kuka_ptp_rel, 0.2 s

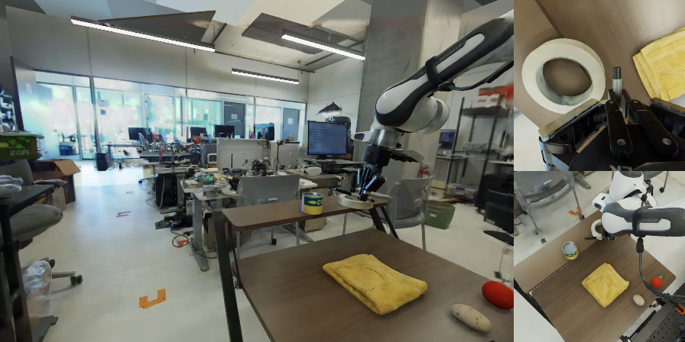R joints -22 47 19 -84 -6 135 -69, 741 -62 179, 11 16 -98, -89 45 -3, 11. Camera 267 526 368, 90 -39 -17, -39 -92 3

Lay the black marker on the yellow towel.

PTP_REL {A1 1.89, A2 -2.59, A3 -1.61, A4 -5.21, A5 -0.34, A6 2.00, A7 4.89}
GRIP(0.0)
